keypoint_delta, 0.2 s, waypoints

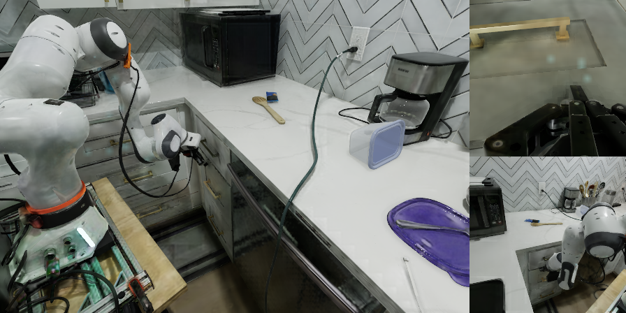R -154 676 937, 42 85 31, -44 -10 89, 0. Camera 404, -1 56 83, 100 1 0

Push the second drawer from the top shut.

R498501499499502499499502499
